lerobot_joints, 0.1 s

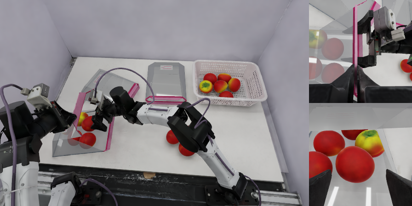R joints 55 135 100 15 -33 -11, 300 264 109, 2 96 -29, 100 -2 -1, 87. L joints 19 37 53 -47 28 -11, 220 287 260, 86 -20 -47, 0 -92 39, 3. Camera -129 -27 838, 57 3 -82, 1 -100 -3
{"right_j1.pos": 54.7, "right_j2.pos": 135.0, "right_j3.pos": 99.8, "right_j4.pos": 14.7, "right_j5.pos": -32.7, "right_j6.pos": -11.4, "right_grip.pos": 96, "left_j1.pos": 18.9, "left_j2.pos": 37.3, "left_j3.pos": 53.0, "left_j4.pos": -47.2, "left_j5.pos": 27.5, "left_j6.pos": -10.5, "left_grip.pos": 4}

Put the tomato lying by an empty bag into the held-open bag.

{"right_j1.pos": 52.8, "right_j2.pos": 127.3, "right_j3.pos": 99.8, "right_j4.pos": -4.4, "right_j5.pos": -32.6, "right_j6.pos": -18.9, "right_grip.pos": 96, "left_j1.pos": 18.9, "left_j2.pos": 37.3, "left_j3.pos": 53.0, "left_j4.pos": -47.2, "left_j5.pos": 27.5, "left_j6.pos": -10.5, "left_grip.pos": 0}
